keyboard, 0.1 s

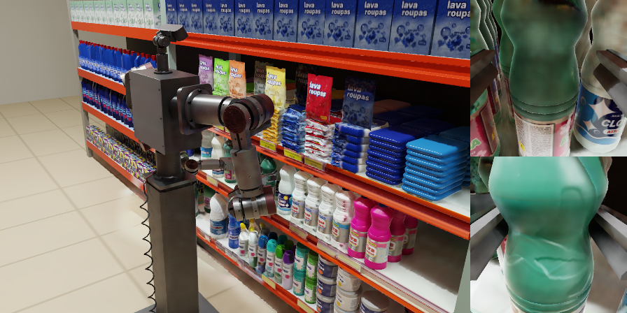R 154 719 1771, 44 10 89, 89 1 -45, 63. L 123 724 1903, 93 9 35, 36 -1 -93, 75. Camera 892, 0 34 94, 100 0 0

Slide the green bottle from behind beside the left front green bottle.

R> x40 L> d4 f1 w2 q1 x1
